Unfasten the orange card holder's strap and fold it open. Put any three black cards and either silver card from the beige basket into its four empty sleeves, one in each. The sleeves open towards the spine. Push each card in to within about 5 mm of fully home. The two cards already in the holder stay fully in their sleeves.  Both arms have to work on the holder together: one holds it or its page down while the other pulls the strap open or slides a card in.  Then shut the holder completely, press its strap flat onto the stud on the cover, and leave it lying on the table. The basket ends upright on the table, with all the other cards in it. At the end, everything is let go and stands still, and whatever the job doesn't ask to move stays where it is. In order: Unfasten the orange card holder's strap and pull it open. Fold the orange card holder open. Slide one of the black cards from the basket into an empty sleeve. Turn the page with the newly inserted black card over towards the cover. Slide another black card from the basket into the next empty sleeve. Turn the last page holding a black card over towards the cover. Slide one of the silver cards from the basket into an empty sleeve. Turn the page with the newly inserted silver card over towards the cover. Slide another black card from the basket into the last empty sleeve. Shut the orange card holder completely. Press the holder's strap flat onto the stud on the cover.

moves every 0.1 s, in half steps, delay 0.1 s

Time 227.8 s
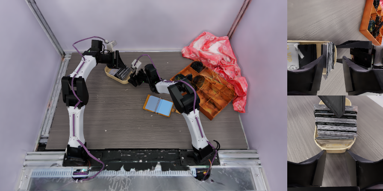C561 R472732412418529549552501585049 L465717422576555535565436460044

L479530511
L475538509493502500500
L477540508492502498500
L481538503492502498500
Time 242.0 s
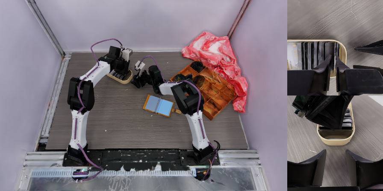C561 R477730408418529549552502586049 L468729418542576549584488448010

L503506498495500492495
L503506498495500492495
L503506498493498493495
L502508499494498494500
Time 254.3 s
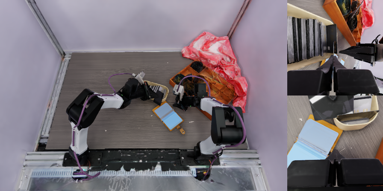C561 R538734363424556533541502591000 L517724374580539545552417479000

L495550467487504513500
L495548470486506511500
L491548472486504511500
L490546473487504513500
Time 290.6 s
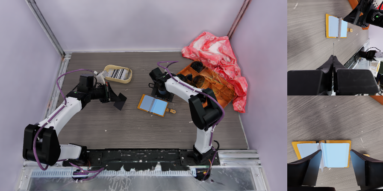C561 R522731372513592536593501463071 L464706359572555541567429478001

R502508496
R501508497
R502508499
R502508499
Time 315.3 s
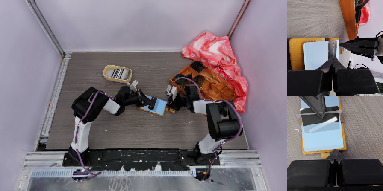C561 R529738366424554536542500591000 L510735369587531538537407491000

R502512492495500496500 L518496495497502488500
R503512491495500496500 L521496496498502489500
R503512491495500496500 L523496495500502493500
R503512491495500496500 L523498495
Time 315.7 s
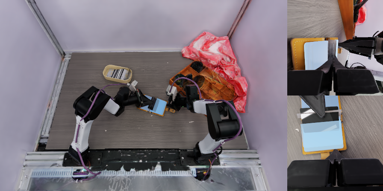C561 R529738366424554536542500591000 L510735369589528537532406493001

R503512491495500496500 L523498495
R503512491495500496500 L523498495
R503512491495500496500 L523498495
R503512491495500496500 L523498495
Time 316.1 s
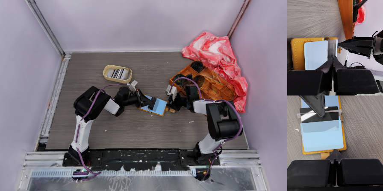C561 R529738366424554536542500591000 L510735369589527536532405493001

R502512492495500496500 L523498495
R503512491495500496500 L523498495
R503512491495500496500 L523500495
R503512491495500496500 L523500495
R502512492495500496500 L523498495
R503512491495500496500 L523498495
R503512491495500496500 L523500495
R502512492495500496500 L523500495
R502512492495500496500 L515500497502500499500
R503512491495500496500 L509500499503500501500
R503512491495500496500 L506500501504498502500
R503512491495500496500 L501500502505498504500
R502512492495500496500 L495500503504498507500
R502512492495500496500 L495500503504498507500
R502512492495500496500 L493502504505498508500
R503512491495500496500 L490502507507498510500
R503512491495500496500 L490502507507498510500
R502512492495500496500 L490504507505498511500
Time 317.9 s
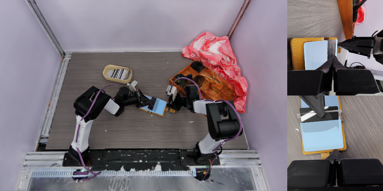C561 R529738366424554536542500591000 L510734368589527536532405492001

R502512492495500496500 L490502507504498509500
R502512492495500496500 L490502507504498509500
R503512491495500496500 L490502507504498509500
R503512491495500496500 L490502507504498509500
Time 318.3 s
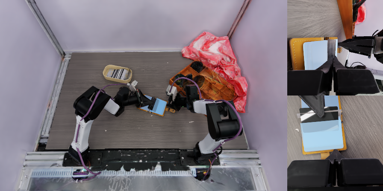C561 R529738366424554536542500591000 L509734368589527536533406491000

R503512491495500496500 L490504507501496509500
R502512492495500496500 L493502507502496506500
R503512491495500496500 L494502506
R502512492495500496500 L496502505
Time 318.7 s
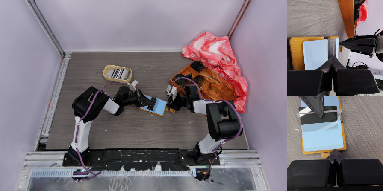C561 R529738366424554536542500591000 L509735368588530536535407490000

R503512491495500496500 L498502504
R502512492495500496500 L499502503
R502512492495500496500
R503512491495500496500
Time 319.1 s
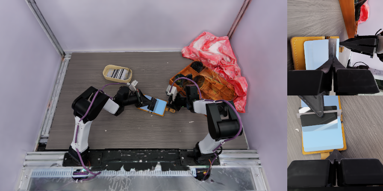C561 R529738366424554536542500591000 L509735368588530536536407490000

R503512491495500496500
R503512491495500496500
R503512491495500496500
R503512491495500496500
R503512491495500496500
R502512492495500496500
R503512491495500496500 L499500506
R502512492495500496500 L499500506503496498500
R503512491495500496500 L502500503
R503512491495500496500 L507500500502498496500
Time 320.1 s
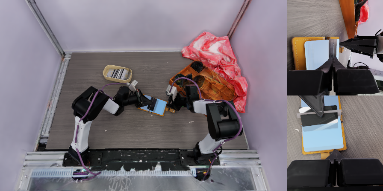C561 R529738366424554536542500591000 L508735369588530538536407490000

R502512492495500496500 L511500498
R503512491495500496500 L512502497498502494500
R503512491495500496500 L516502495500504493500
R503512491495500496500 L518502491499504491500
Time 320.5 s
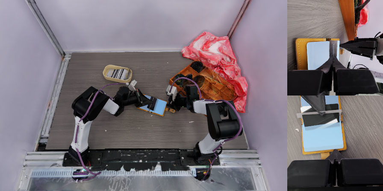C561 R529738366424554536542500591000 L508735370587530540536407491000

R502512492495500496500 L518502491500506493500
R503512491495500496500 L518502491500506493500
R503512491495500496500 L516502492501506494500
R502512492495500496500 L515502490501506494500
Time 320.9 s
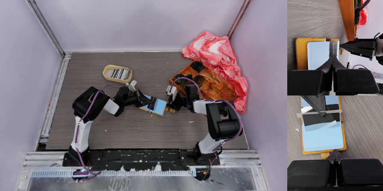C561 R529738366424554536542500591000 L509735370587530540536407492000

R503512491495500496500 L515502490501506494500
R503512491495500496500 L515502490501506494500
R503512491495500496500 L515500493502506496500
R503512491495500496500 L512500492501506497500
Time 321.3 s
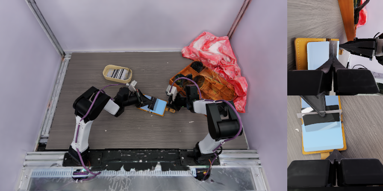C561 R529738366424554536542500591000 L509735369587529540535407491000

R503512491495500496500 L512500492501506497500
R503512491495500496500 L512500492501506497500
R503512491495500496500 L512500492501506497500
R503512491495500496500 L512500492501506497500
R503512491495500496500 L513500494
R503512491495500496500 L513500494
R503512491495500496500 L513500494
R503512491495500496500 L513500494
R503512491495500496500 L513500494
R503512491495500496500 L512500492501506497500
R503512491495500496500 L512500492501506497500
R503512491495500496500 L512500492501506497500
R503512491495500496500 L512500492501506497500
R503512491495500496500 L513500491
R503512491495500496500 L512500490
R503512491495500496500 L512500490
R503512491495500496500 L512500490
R503512491495500496500 L512500490
R503512491495500496500 L512500490501506497500
R503512491495500496500 L512500490501506497500
R503512491495500496500 L512500490
R503512491495500496500 L512500490501506497500
R503512491495500496500 L512500490
R503512491495500496500 L512500490501506497500
R503512491495500496500 L512500490501506497500
R503512491495500496500 L512500490501506497500
R503512491495500496500 L512500490501506497500
R502512492495500496500 L512500490501506497500
R503512491495500496500 L514500489501506497500
R503512491495500496500 L512500490501506497500
R503512491495500496504 L510500493499506498500
R503512491495500496500 L508500497498506501500
R503512491495500496500 L505498497499506503508
R503512491495500496500 L503496498499504506508
R503512491495500496500 L503494498501504513510
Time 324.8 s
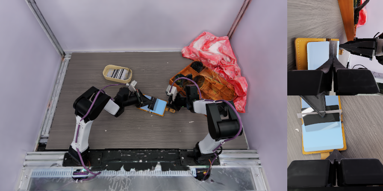C561 R529738366424554536542500591000 L509735369587528540534406492003

R503512491495500496500 L505492497504504521507
R503512491494500499500 L504492495507506526511
R503512491497500502500 L504492495510506530507
R503512491498500504500 L502492496510506530511
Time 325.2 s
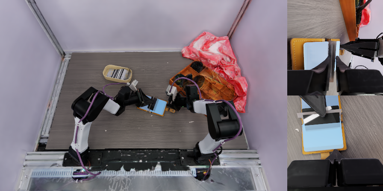C561 R529738366424554536542500591000 L510735369585535540542410490015

R503512491499500506500 L502492496511504531506
R503512491498500508500 L501492494511504531510
R503512491498498511500 L500492496511504531506
R503512491498498511500 L500492496511504531510
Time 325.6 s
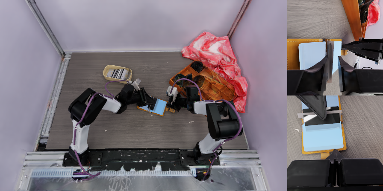C561 R529738366422550537542498591000 L511734369580543541553416485026

R504512488497498509500 L500492496511504531507
R504512488497500509500 L500490496511504531511
R504512488497500509500 L497492495511502531507
R506512487497500509500 L495492496511502531510
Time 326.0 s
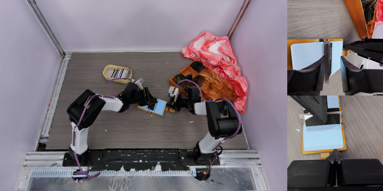C561 R529738366419545537541498591000 L513734368575551543562424481037

R506512487495500510500 L493492497509502532506
R506512487495500510500 L492494498508502531500
R506512487494500509500 L487496499509502532500
R506512487494500509500 L487496499511502531500
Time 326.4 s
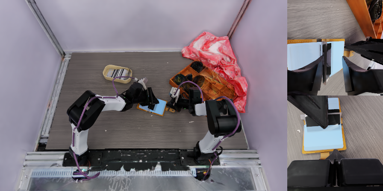C561 R529738366416540538540497592000 L514735368568558545571433478043

R506512487494500509500 L486496500511502531500
R506512487491502508500 L486496500511502531500
R506512487492502505500 L484496501509502532500
R506512487489502502500 L481496500509500532500
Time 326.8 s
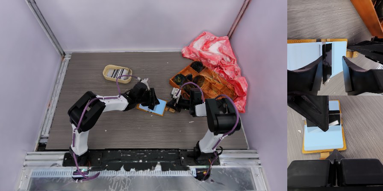C561 R528738366415536538539497592000 L514736368561564547578443475043

R507514486489502502500 L482496502509500532500
R507514486488502500500 L482498502509500532500
R507512486488502500500 L482498502509502532500
R507514486488502500500 L485498503511502531500
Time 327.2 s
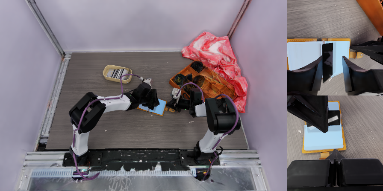C561 R528738366415536538539496592000 L513736368552569550585455473043

R506512487488502500500 L486500504511502531500
R504510488488502500500 L489502505511502531500
R504510488490502499500 L489506505509502532500
R505510490490502499500 L485506507506500524500
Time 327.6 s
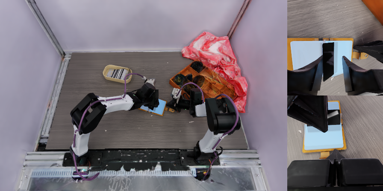C561 R528738366414536537539497592000 L512736368544572554590468470043

R503510491490502499500 L481504508503500519500
R503510491492502498500 L477504508501500513500
R503510491492502498500 L472504509500500512500
R503510491492502498500 L475504509500500512500
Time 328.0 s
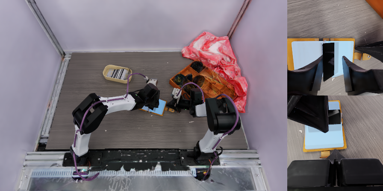C561 R528738366414535537539498592000 L512736368541573555591472469043

R503510491492502498500 L476504506499500510500
R503510491492502498500 L477504505499500510500
R505510492492502498500 L477504505499500510500
R503510493492502498500 L477504505499500510500
R503510493492502498500 L479504504499500510500
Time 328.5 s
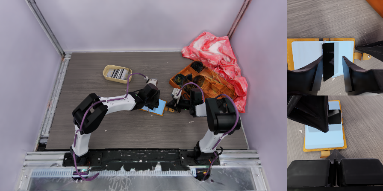C561 R529738365414535537539498592000 L512736368541573555591473468043

R503510493493502497500 L479504504500500507500
R503510493493502497500 L481504503500498507500
R503510493493502497500 L483502504
R503510493493502497500 L483502504
